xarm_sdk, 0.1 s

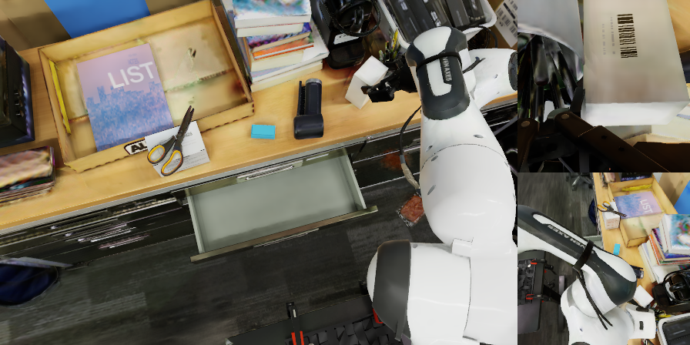R 711 -185 459, 51 38 -77, -58 82 2, 88. Camera 268 210 1340, 29 -6 -95, -23 -97 0
arm.set_servo_cartesian([711.5, -184.8, 458.6, 178.5, 39.7, -145.7])
arm.set_gripper_position(850)

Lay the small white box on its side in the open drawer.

arm.set_servo_cartesian([718.6, -191.9, 453.2, 179.7, 40.5, -144.9])
arm.set_gripper_position(812)
